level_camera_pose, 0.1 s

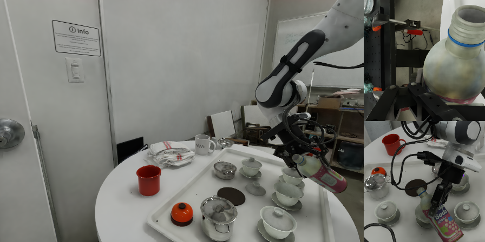R 439 300 509, 27 64 -72, -50 73 46, 67. Camera 435, 0 26 97, 100 -2 0
R610575377527564428450573546067

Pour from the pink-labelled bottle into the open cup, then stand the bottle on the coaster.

R612579378539560430462580547027
